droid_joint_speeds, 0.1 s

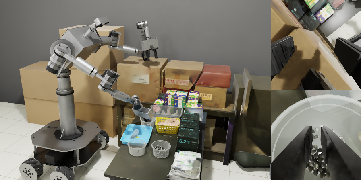R joints 15 80 -4 -29 108 29 -47, 473 39 32, 15 56 -82, 96 -27 0, 15. L joints -31 42 -71 -114 -82 147 -33, 379 441 432, 21 -3 -98, -61 -79 -11, 72. Camera 997 -1675 938, -32 88 -34, 94 34 0

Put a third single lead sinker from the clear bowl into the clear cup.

[-0.04, -0.06, 0.01, -0.06, 0.01, -0.03, -0.05, 0.81, 0.00, 0.00, 0.00, 0.00, 0.00, 0.00, 0.00, 0.00]
